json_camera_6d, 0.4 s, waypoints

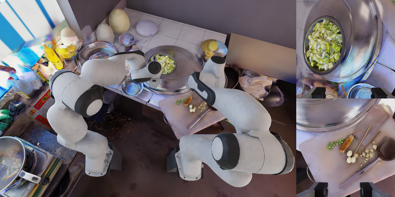R 333 -53 996, -3 49 87, 100 1 2, 38. L 41 -173 1077, 3 -5 100, -1 100 5, 53. Camera 1142, 2 -48 -88
{"right": {"position": [0.333, -0.053, 0.996], "rotation": [0.000, -0.874, 0.485, 1.000, 0.012, 0.022], "gripper": 0.038}, "left": {"position": [0.041, -0.173, 1.077], "rotation": [1.000, 0.010, -0.027, -0.009, 0.999, 0.049], "gripper": 0.053}}

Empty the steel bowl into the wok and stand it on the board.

{"right": {"position": [0.353, -0.018, 0.960], "rotation": [0.074, -0.873, 0.483, 0.997, 0.078, -0.013], "gripper": 0.040}, "left": {"position": [0.088, -0.193, 1.164], "rotation": [0.984, 0.162, -0.067, -0.157, 0.985, 0.076], "gripper": 0.053}}
